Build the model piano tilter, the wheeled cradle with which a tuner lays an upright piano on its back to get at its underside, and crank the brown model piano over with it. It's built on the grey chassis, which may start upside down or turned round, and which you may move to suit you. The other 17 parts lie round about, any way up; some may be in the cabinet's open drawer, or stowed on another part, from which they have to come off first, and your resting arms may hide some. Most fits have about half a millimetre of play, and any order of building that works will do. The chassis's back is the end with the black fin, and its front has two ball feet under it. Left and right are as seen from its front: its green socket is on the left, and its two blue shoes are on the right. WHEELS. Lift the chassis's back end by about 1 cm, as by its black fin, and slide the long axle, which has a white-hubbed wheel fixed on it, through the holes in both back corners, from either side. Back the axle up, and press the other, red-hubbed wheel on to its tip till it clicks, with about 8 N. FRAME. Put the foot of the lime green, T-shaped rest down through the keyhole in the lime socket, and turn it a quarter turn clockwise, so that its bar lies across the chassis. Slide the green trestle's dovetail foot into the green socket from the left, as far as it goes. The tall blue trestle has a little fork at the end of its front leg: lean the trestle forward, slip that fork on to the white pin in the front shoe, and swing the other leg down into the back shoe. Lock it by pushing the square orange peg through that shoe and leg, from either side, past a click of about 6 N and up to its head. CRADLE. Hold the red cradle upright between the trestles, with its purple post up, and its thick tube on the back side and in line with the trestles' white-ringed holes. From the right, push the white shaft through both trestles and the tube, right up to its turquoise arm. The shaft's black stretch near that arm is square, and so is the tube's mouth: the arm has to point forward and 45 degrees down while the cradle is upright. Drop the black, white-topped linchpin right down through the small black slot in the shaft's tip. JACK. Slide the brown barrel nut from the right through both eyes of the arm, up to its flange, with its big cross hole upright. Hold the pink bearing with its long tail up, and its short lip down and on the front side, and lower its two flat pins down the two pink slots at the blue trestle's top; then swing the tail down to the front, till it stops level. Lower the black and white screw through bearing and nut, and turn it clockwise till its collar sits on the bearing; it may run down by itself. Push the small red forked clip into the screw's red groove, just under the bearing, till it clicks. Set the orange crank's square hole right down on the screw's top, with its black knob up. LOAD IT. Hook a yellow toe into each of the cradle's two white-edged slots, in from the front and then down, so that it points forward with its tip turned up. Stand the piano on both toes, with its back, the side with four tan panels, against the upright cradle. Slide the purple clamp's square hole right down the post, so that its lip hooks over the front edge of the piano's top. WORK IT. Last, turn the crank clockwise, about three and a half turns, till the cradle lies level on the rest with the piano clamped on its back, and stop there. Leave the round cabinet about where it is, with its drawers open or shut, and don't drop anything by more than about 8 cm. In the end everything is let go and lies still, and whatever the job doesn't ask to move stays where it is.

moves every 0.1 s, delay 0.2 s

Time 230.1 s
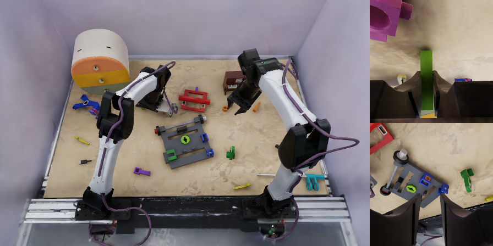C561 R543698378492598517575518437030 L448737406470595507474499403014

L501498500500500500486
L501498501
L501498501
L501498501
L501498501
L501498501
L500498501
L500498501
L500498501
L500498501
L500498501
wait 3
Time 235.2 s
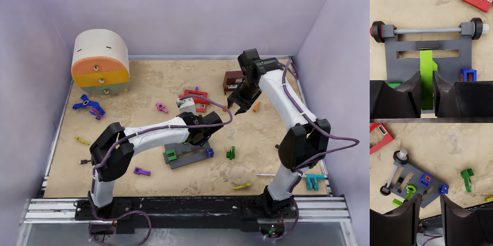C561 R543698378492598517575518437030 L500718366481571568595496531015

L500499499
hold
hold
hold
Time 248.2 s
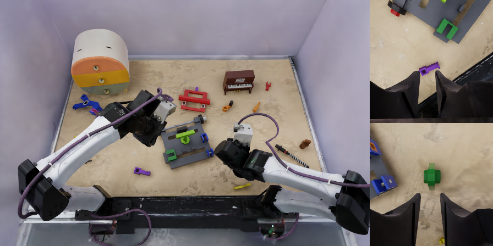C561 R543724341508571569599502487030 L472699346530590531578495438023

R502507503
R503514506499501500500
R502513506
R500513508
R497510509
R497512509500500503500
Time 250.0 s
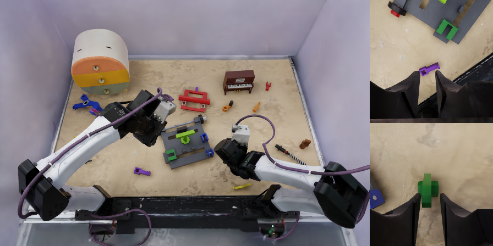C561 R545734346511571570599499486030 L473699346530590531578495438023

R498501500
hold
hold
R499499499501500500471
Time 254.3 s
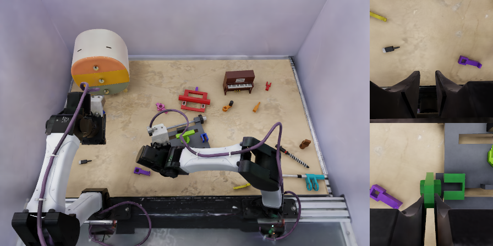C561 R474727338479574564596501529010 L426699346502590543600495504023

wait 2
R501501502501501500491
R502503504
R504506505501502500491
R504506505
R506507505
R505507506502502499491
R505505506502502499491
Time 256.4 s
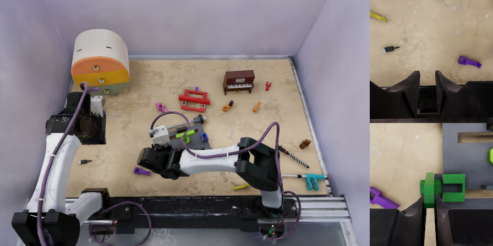C561 R475729339480573566596501528010 L426699346502590543600495504023

R503501502
R504501501
R504500501499500500491
R505500500
R506500500
R506501499
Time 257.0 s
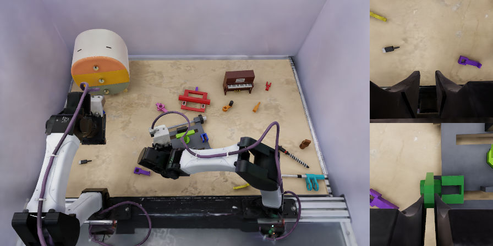C561 R475729340480572566596501527010 L426699346502590543600495504023

R506501499
R506501499
R506501499
R506501499497499499491
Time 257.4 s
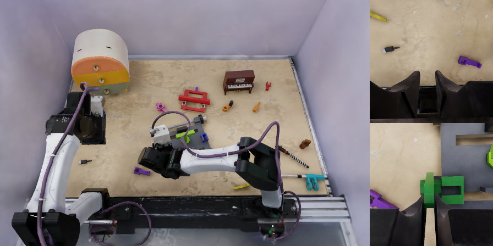C561 R475729340480572567596502527010 L426699346502590543600495504023

R506501499497499499491
R506501498497499498491
R506501497498499498491
R505501497498499497491
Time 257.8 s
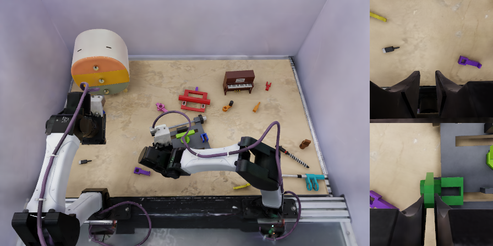C561 R475729340479572567596503527010 L426699346502590543600495504023

R505501497
R504500497
R504500497
R504500497
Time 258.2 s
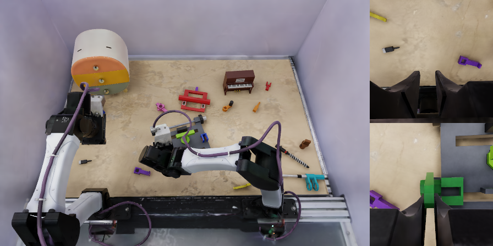C561 R475729341479572566596504527010 L426699346502590543600495504023

R504500498
R504500498
R504500499
R503500499
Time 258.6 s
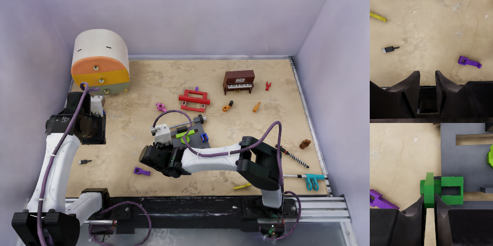C561 R475729340479573565596504527010 L426699346502590543600495504023

R503500499
R503500500
hold
hold
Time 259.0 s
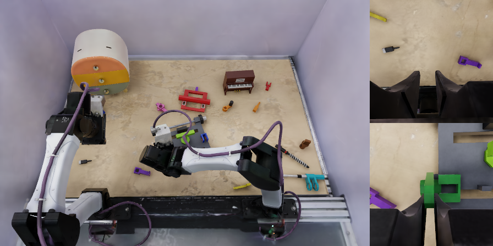C561 R476729340480574564596502528010 L426699346502590543600495504023

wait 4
R502500502
R505500503
R505500503
R508500503
R510500504
R509500504
R508500504
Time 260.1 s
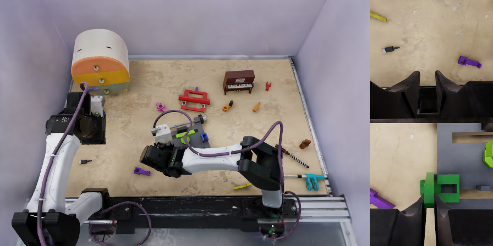C561 R477729340481574565596501528010 L426699346502590543600495504023

R508500503
R506500503
R504500502
hold
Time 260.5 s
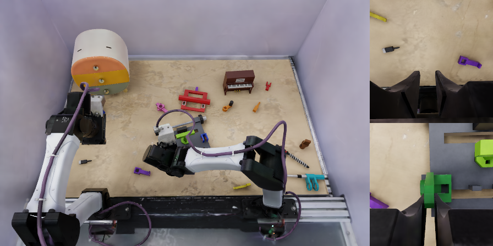C561 R480729341482573565596500527010 L426699346502590543600495504023

hold
hold
R500500500500500502514
R499500499500500500509
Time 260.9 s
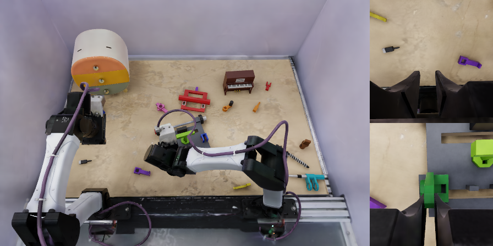C561 R481729341482573565596500527010 L426699346502590543600495504023

R498500498500500500508
R490495501501500504500
R488494501501500505500
R488494501501500505500
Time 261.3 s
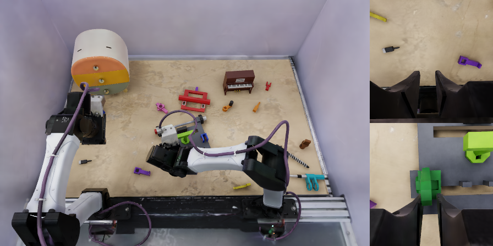C561 R484731340485575565596495528019 L426699346502590543600495504023

R488494501501500505500
R488494501501500505500
R488494501501500505500
R489494501501500505500
R489494502501501505500
R490495502501501504500
R492496502501501503500
R496499501
R500503500
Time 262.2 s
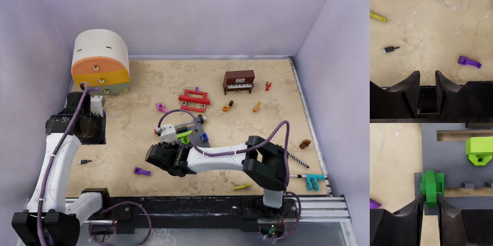C561 R482729341483574565596498528019 L426699346502590543600495504023

R501504500
R501503500
R502504500
R502504500
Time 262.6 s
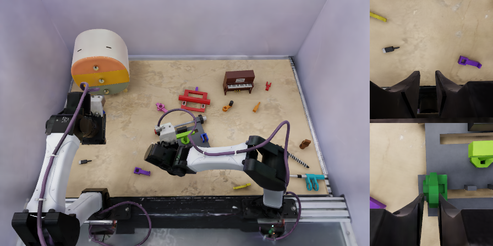C561 R481728341482573565596499527019 L426699346502590543600495504023

R501503500
R501502499
R501501499
hold
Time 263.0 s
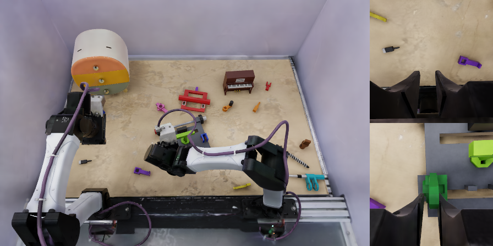C561 R481729341483574566596499527019 L426699346502590543600495504023

hold
R503497494 L494505510504497495522
R504494489 L488510520507493489522
R508487480499499499500 L477520540516491481517
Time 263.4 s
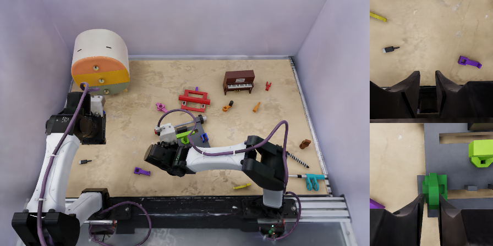C561 R481729341483573566596499526019 L426699347503590543600495505029

R512481474499498498500 L473527555524493476500
R520469478498493493500 L471531569533501475500
R527458486497489488500 L472527578540508478500
R536448497495482480500 L472520584546518483500
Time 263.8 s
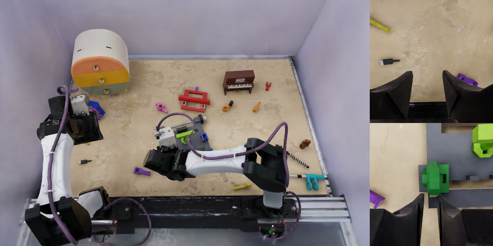C561 R482729336484574565596496528019 L417707355509584554595477519045

R540443502492474474500 L471514586550523488500
R555445506487470474500 L474506579549527493500
R571450509482469474500 L477501569547528497500
R585462510478473483500 L485491553540525501500
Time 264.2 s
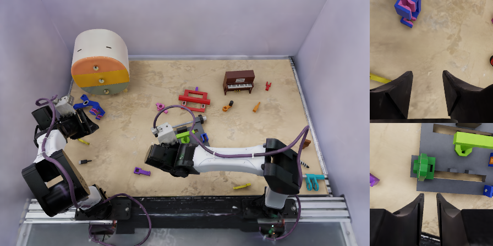C561 R489715335485578561589484542019 L406721374528559575588453504045

R587468509476477493500 L488484543535522504500
R578480505478484503500 L491478532528517505500
R569490500480488508500 L494481524522514504500
R550500493484490510500 L498487514515510503500
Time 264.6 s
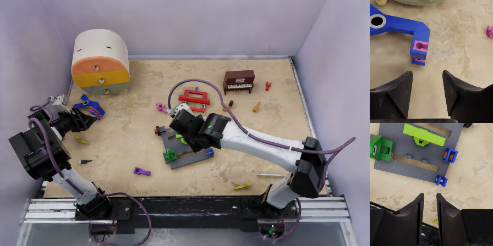C561 R512701343488588547580481557019 L400725388545534583584452474045

R534503492487491511500 L500491508509507502500
R516503489491491509500 L501492504506505501500
R504501488493491507500 L501493503504504500500
R497500488495492505500 L501495502504503500500
